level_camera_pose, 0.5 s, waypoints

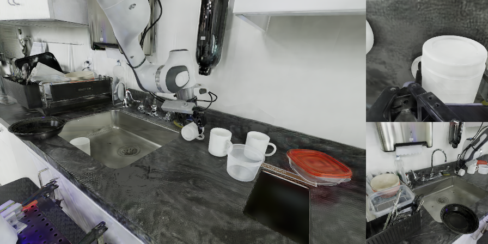R 73 328 738, 26 96 14, -82 14 56, 68. Camera 360, 3 37 93, 100 -8 0
R518582434526596514418514556068

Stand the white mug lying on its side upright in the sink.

R515570428527596511425514564028
